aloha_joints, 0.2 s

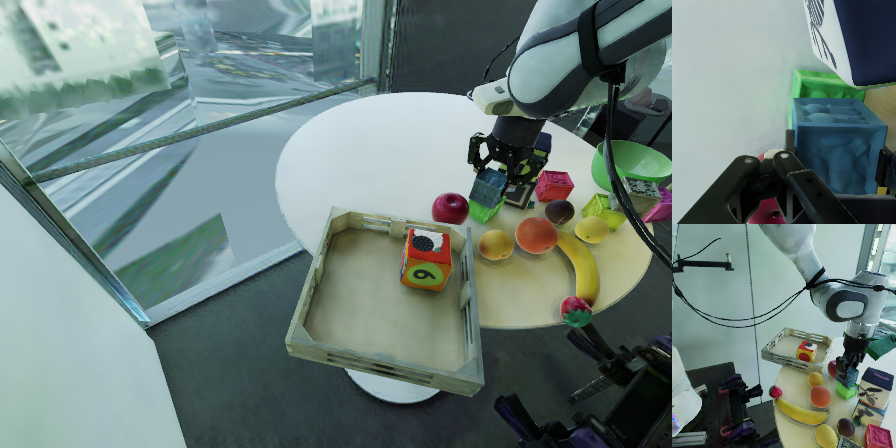R joints -6 24 -5 -119 4 143 -111, 578 -109 91, 0 1 -100, -97 -24 0, 50. Camera 315 448 518, 58 -38 -72, -55 -84 0
[-0.110, 0.411, -0.080, -2.071, 0.066, 2.488, -1.934, 0.57]

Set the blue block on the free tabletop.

[-0.105, 0.415, -0.083, -2.063, 0.059, 2.476, -1.926, 0.11]
